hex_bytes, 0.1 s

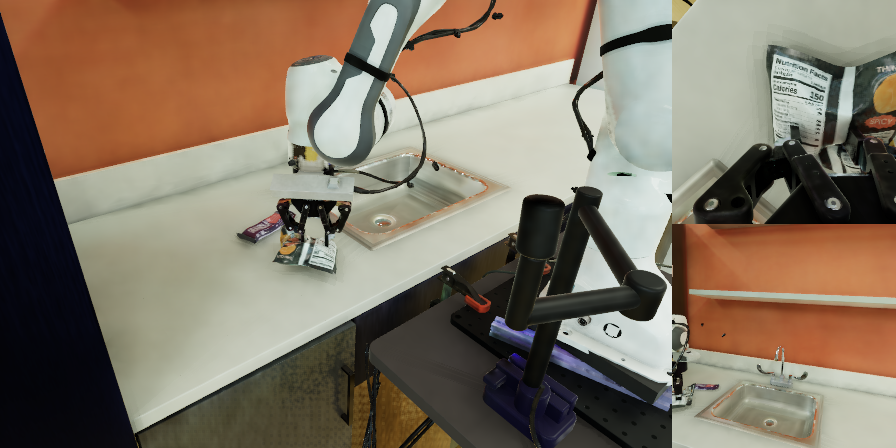R -38 504 782, 0 100 0, -100 0 6, 37. Camera 657, 0 51 86, 100 -1 0

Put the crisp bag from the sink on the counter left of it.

8058027FD800800800801
